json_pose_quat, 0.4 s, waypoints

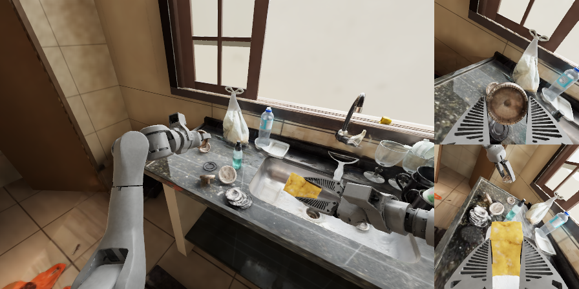R 455 -265 143, 75 51 -43, 66 -51 55, 62. L 717 101 177, 84 -24 -48, -6 -93 36, 83. Base. Camera 51 23 583, 84 0 -55, 0 -100 0
{"right": {"position": [0.455, -0.265, 0.143], "rotation": [0.015, 0.686, 0.495, 0.533], "gripper": 0.062}, "left": {"position": [0.717, 0.101, 0.177], "rotation": [0.174, 0.859, 0.061, 0.477], "gripper": 0.083}, "base": [0.000, 0.000, 0.000]}

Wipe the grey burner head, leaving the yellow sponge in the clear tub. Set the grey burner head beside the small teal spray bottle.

{"right": {"position": [0.465, -0.256, 0.144], "rotation": [0.037, 0.672, 0.482, 0.561], "gripper": 0.052}, "left": {"position": [0.698, 0.088, 0.178], "rotation": [0.196, 0.845, 0.095, 0.488], "gripper": 0.073}}
